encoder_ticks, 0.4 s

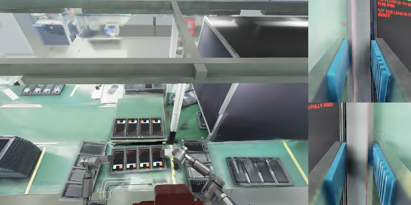R joints 148 -101 32 53 42 -72 -128, 498 -53 29, 27 33 -90, 4 -94 -33, 22. L joints -104 -87 90 -104 -20 92 -11, 482 360 30, 42 -30 -86, 3 -94 34, 19. Camera -55 68 1220, 69 -4 -72, -3 -100 2
3738,903,2410,2656,2526,1234,595,22,869,1057,3070,859,1816,3089,1918,19

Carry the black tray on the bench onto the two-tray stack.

3727,920,2421,2735,2511,1190,633,0,883,1055,3066,792,1819,3131,1905,0
